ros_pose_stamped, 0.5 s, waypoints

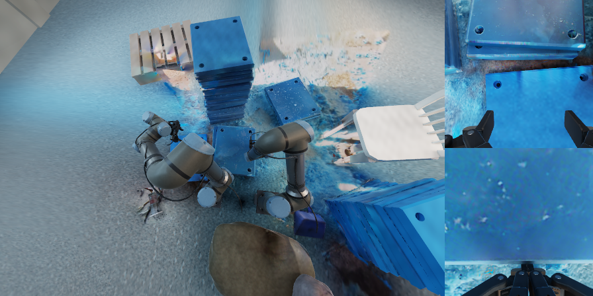R 470 -151 80, 0 -1 -100, 100 3 0, 1. L 426 501 395, 3 -34 -94, -100 -9 0, 88. Camera 75 74 1317, 29 9 -95, 12 -99 -6
right_pose: {position: {x: 0.4699, y: -0.1508, z: 0.0796}, orientation: {x: 0.697, y: 0.717, z: -0.004, w: 0.005}}
right_gripper: {position: 0.0006}
left_pose: {position: {x: 0.4256, y: 0.5012, z: 0.3951}, orientation: {x: 0.727, y: -0.664, z: 0.126, w: 0.118}}
left_gripper: {position: 0.0876}

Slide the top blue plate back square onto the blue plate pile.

right_pose: {position: {x: 0.4782, y: -0.1376, z: 0.0799}, orientation: {x: 0.688, y: 0.725, z: -0.002, w: 0.001}}
right_gripper: {position: 0.0000}
left_pose: {position: {x: 0.4257, y: 0.5010, z: 0.3952}, orientation: {x: 0.727, y: -0.665, z: 0.126, w: 0.118}}
